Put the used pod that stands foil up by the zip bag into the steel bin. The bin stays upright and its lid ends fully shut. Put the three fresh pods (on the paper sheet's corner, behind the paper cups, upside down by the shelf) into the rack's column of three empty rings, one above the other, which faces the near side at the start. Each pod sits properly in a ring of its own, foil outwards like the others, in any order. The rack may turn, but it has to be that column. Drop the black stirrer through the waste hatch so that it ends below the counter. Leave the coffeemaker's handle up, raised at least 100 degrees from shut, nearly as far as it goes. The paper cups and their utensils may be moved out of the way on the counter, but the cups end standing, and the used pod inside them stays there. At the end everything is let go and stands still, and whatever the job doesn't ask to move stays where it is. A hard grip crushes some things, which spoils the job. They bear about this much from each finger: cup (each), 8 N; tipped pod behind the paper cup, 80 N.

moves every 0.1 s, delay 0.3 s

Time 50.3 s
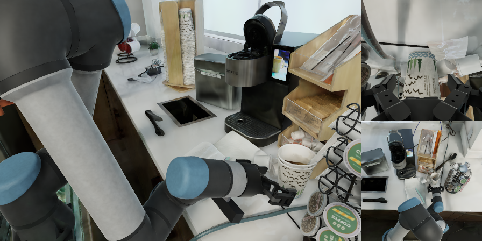C530 R553609356579547539456500590085

R511501506
R512501507
R513501507
R513501507
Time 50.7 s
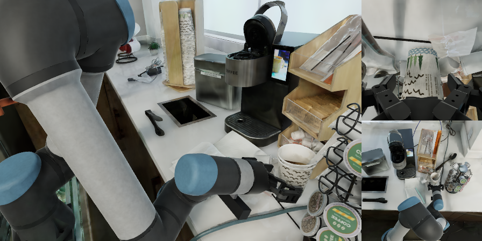C530 R558609358579547539456500590085

R513501508
R513501508
R507501505500500500495
R502500502500500500495
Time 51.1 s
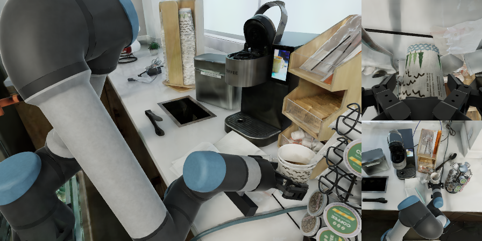C530 R562609360579547539456500590085

R500497502
R500495502
R500490501
R500487501
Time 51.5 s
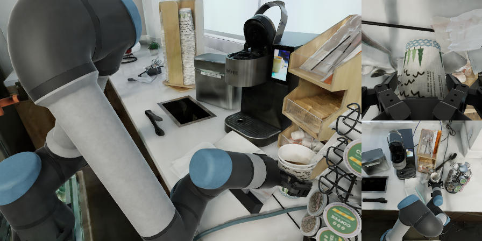C530 R565609361580547539456500590080

R500484501
R499483501
R498482501
R496482501
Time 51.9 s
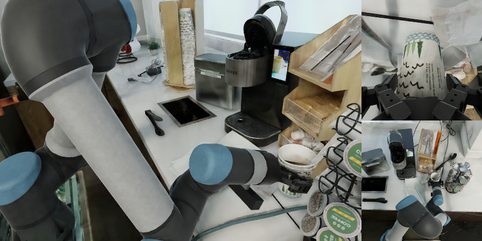C530 R565606362579547539456500590080

R496486501
R494486501
R493486502
R491484502
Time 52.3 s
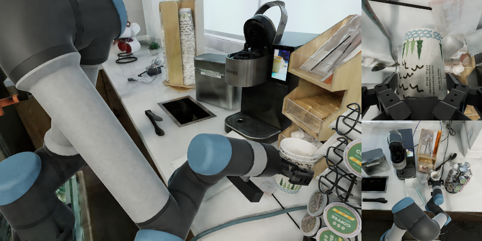C530 R564600362579547539456500590080

R493489501
R493489501
R493488501
R491484501
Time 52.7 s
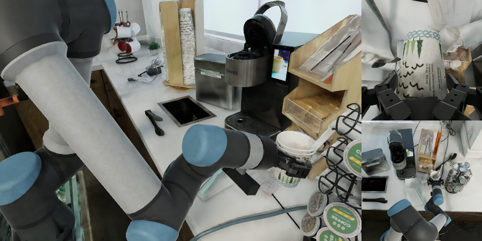C530 R562596362579547539456500590080

R493489501
R496494501
R499499501
hold
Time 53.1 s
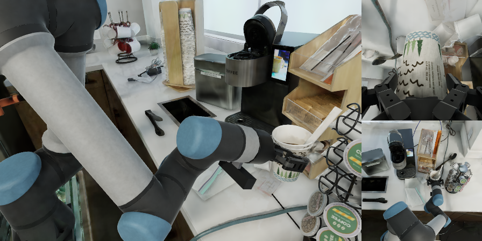C530 R560591362579547539456500590080

hold
hold
hold
hold
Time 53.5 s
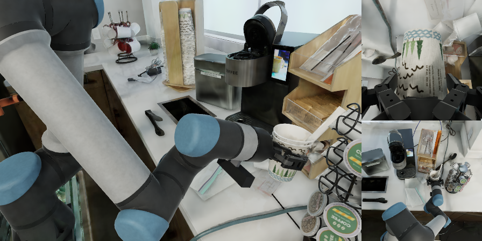C530 R559590362579547539456500590080

R494501510500497501500
R480504536499490502500
R458508569498480503500
R436511596497471503500
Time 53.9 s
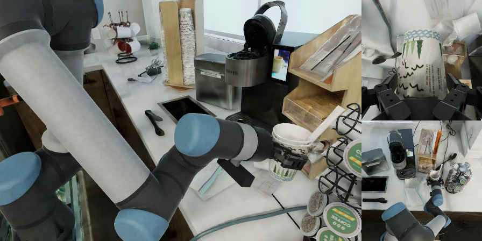C530 R559590363579547539456500590080

R418511607498467502500
R408510605499466500500
R408508592501469499500
R421506571502474499500
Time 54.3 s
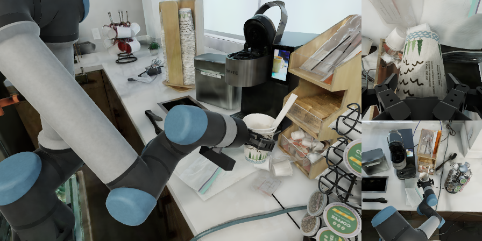C530 R542593387565551557434500575080

R446504544502483500500
R475502520501492500500
R493501505
hold
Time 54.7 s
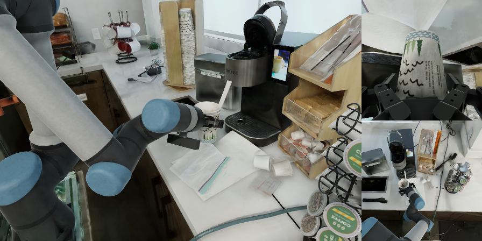C530 R511596418541550577412500547080

hold
hold
hold
hold
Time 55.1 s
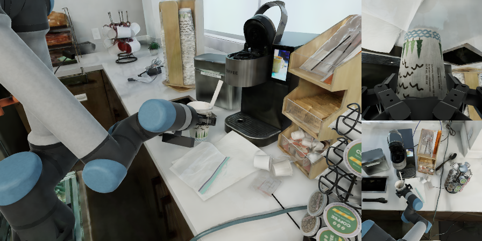C530 R507596421537549579410500543080

hold
hold
R492502521501494500500
R474505558502483499500
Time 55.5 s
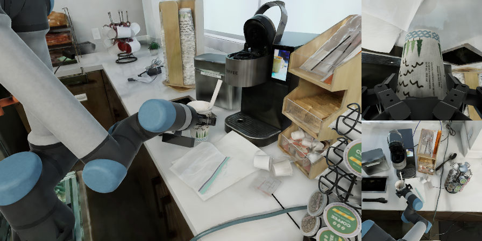C530 R507596421537549579410500543080

R466506573502479499500
R476504548502486499500
R493501514501496500500
hold
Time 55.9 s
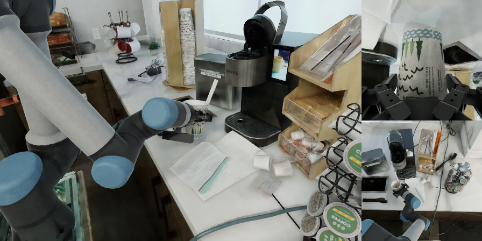C530 R504597428531548582407499536080

hold
hold
hold
hold
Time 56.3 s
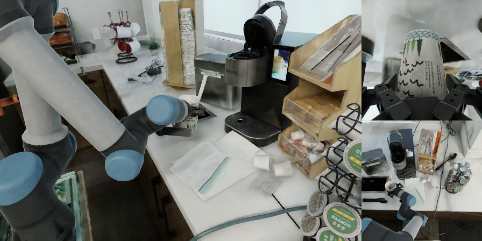C530 R497598440521547586403499524080

hold
hold
R501505500
R501510500
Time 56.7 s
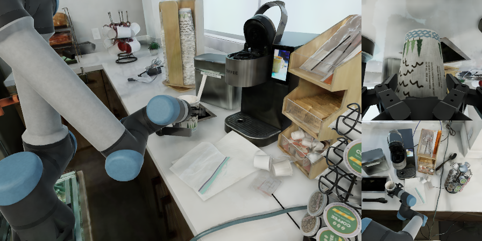C530 R498598440521547586403499524080

R500514500
R499514499
R498513496
R497512493
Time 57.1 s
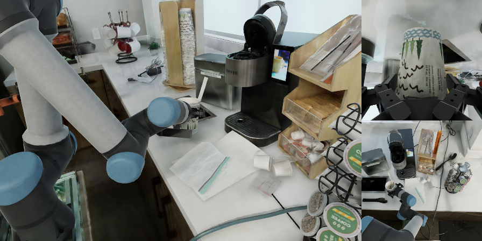C530 R498599440521547586403500524080

R496511491
R496511491
R496511491
R496512491
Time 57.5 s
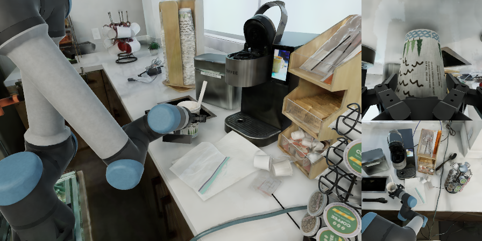C530 R498604439521547586403500524080

R497509493500500500505
R498505496500500500505
R497502495
R496502491
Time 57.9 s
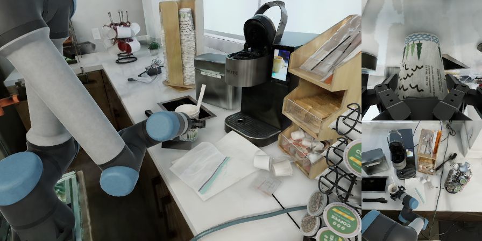C530 R497607435522547586403500524080

R495501488
R495500488
R495500489
R496500491
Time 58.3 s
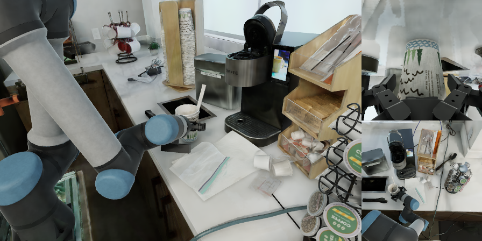C530 R496608433522547586403500524085

R497500492
R497499493
R497499492
R496499493
